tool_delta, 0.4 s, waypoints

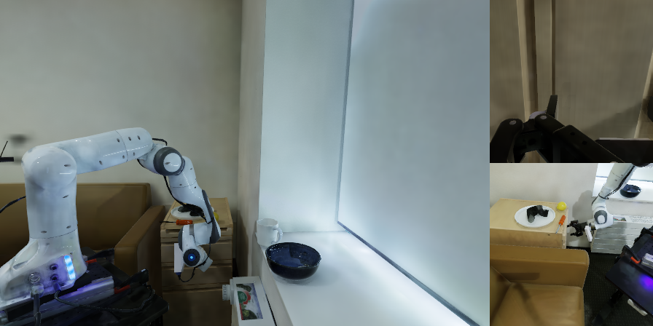R -249 651 1249, -10 40 91, -7 -92 40, 88. Camera 709, 0 13 99, 100 -1 0

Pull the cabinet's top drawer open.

R502473516503501502501
